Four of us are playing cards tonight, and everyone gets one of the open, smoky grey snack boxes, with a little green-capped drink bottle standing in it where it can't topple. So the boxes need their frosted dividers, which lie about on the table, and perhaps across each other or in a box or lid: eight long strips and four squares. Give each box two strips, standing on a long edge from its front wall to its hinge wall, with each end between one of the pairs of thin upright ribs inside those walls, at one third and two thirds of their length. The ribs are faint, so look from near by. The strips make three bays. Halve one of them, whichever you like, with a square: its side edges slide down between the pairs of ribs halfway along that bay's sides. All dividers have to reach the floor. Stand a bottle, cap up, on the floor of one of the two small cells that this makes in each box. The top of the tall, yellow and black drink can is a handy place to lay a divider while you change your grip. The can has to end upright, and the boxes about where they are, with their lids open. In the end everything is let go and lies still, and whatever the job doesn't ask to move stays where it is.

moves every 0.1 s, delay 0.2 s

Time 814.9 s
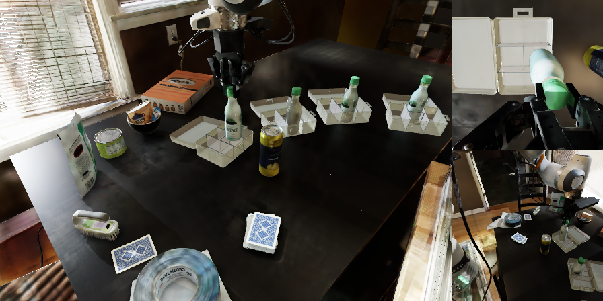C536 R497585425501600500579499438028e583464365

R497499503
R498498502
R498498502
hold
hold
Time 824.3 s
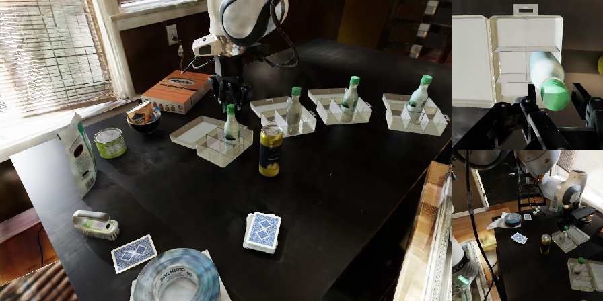C536 R496600426501600500579499438049e580470371

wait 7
R501496500
R501493500
R501481499
R502470499
R505461495
R509457489
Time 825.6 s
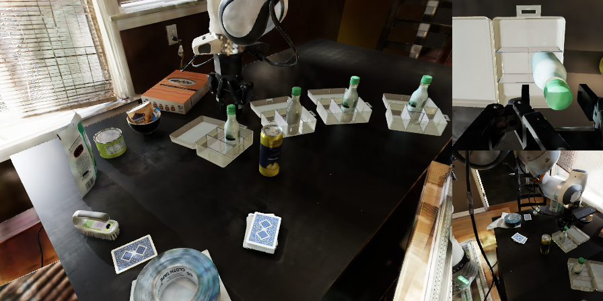C536 R496598427500600501579501438056e580470371

R521455477497500499513
R533455467496500499513
R545457458496499499520
R552458452497499499510
R556459450497499498519
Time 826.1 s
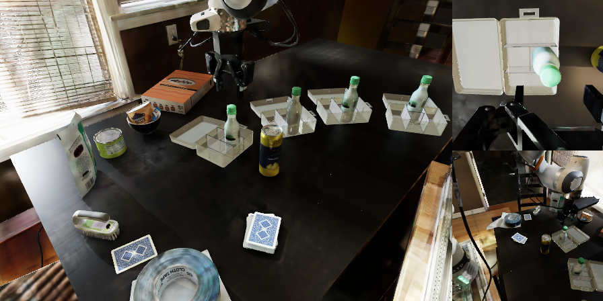C536 R497584425499600503578503437068e584462363

R557460449498498498510
R547472460498498497509
R535484471499498497500
R524494481
R516501486497499499500
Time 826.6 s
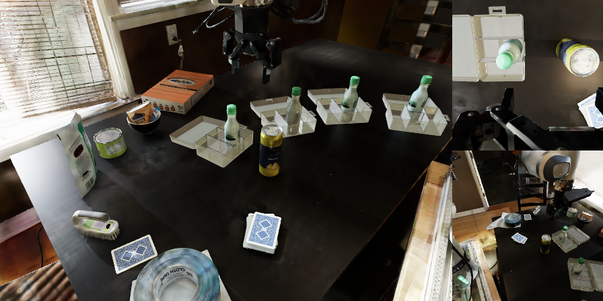C536 R510570413499600502578502438088e592451345

R512503489496499500500
R510503491496499500500
R508501494
R505499495
R502498496
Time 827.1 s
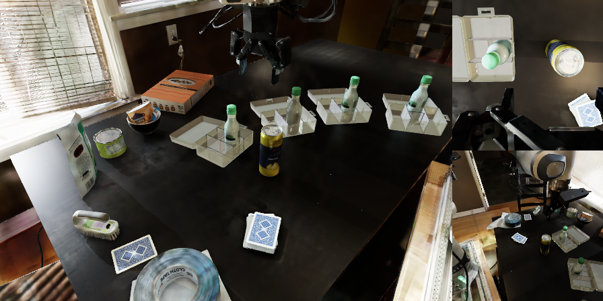C536 R514570410500600501578501438088e593449340

R500497498
R500498499
hold
hold
hold
